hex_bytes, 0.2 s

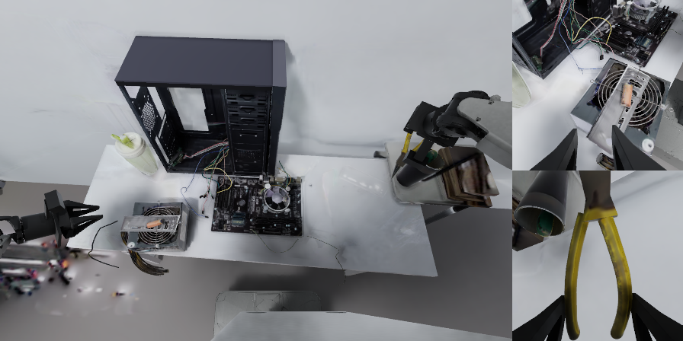R 428 528 383, 29 84 45, -85 0 53, 53. L -421 650 198, 70 57 43, 52 0 -85, 28. Base. Head 0 64. Camera 864, 0 89 45, 100 0 0

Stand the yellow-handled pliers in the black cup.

7026F87D07EE5F7814DCB800800800800800800ADA800800804800800
